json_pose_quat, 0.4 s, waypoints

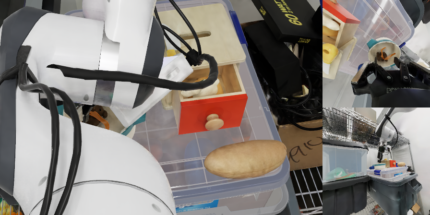R 682 64 333, 20 20 -96, -70 72 1, 65. Camera 151 -11 1006, 61 -4 -79, -7 -100 0
{"arm": {"position": [0.682, 0.064, 0.333], "rotation": [0.132, -0.371, 0.918, 0.058], "gripper": 0.065}}

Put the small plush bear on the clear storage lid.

{"arm": {"position": [0.694, 0.067, 0.332], "rotation": [0.136, -0.359, 0.922, 0.053]}}
